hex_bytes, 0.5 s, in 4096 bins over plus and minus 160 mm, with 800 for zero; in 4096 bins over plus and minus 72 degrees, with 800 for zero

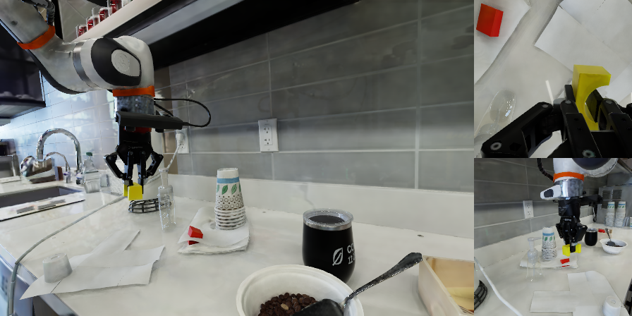R -255 111 556, -7 100 -3, -75 -8 -65, 16. Camera 268, -1 9 100, 100 6 0

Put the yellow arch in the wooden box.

D4476C7908088017D4FFF
